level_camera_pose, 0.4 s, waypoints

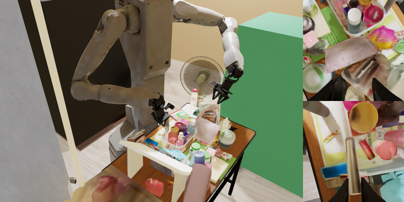R 70 993 1194, 19 97 15, 65 -1 -76, 16. L 410 882 1296, -47 86 -18, -36 0 93, 49. Base. Camera 1165, 0 57 83, 100 0 0
R517748549519597515565499424016 L602720574453586482464500593049 B500500500

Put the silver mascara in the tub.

R521747546508599510585498448000 L602720574453586482464500593048
